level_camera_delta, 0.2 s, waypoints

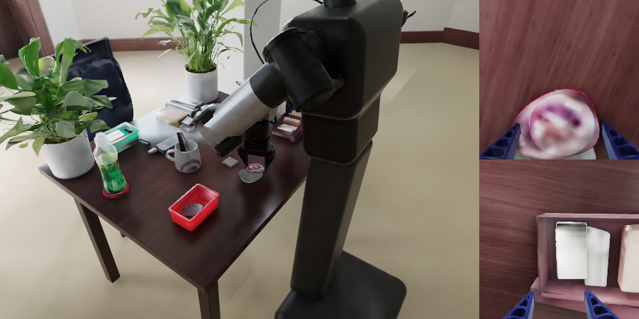R 200 741 1257, -21 98 -8, 45 17 88, 42. L 60 829 1017, 5 98 17, 97 0 -26, 69. Camera 843, 0 62 79, 100 0 0

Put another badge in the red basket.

R500500500500500500499 L501503499500500500500
